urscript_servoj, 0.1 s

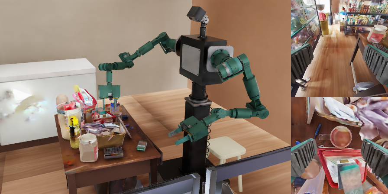R joints -36 69 53 -58 53 84 -60, 565 -187 197, 11 28 -95, 99 3 12, 71. L joints 116 98 -91 -121 26 27 -23, 362 466 248, 94 -1 -35, -1 -100 2, 80. Camera 937 1617 948, -32 -88 -34, -94 34 0
servoj([-0.6313, 1.2020, 0.9208, -1.0181, 0.9173, 1.4682, -1.0407]) # right
rq_move(30) # right
servoj([2.0293, 1.7049, -1.5909, -2.1171, 0.4524, 0.4653, -0.4009]) # left
rq_move(0) # left

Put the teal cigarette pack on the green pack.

servoj([-0.6001, 1.1866, 0.9957, -0.8758, 0.9055, 1.4848, -1.2443]) # right
rq_move(34) # right
